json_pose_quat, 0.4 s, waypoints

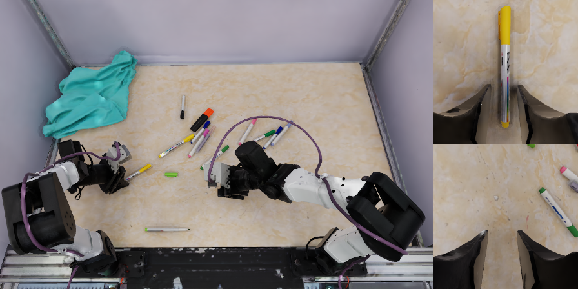R 208 -19 72, 15 75 -64, 97 0 22, 38. L 260 299 19, 41 -58 -70, -81 -58 1, 30. Camera -156 -26 969, 49 2 -87, 0 -100 -3
{"right": {"position": [0.208, -0.019, 0.072], "rotation": [0.216, -0.608, -0.672, -0.363], "gripper": 0.038}, "left": {"position": [0.260, 0.299, 0.019], "rotation": [0.179, 0.822, -0.419, 0.341], "gripper": 0.030}}

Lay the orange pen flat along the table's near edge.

{"right": {"position": [0.207, -0.018, 0.073], "rotation": [0.219, -0.610, -0.669, -0.364]}, "left": {"position": [0.258, 0.299, 0.017], "rotation": [0.179, 0.824, -0.422, 0.334], "gripper": 0.000}}
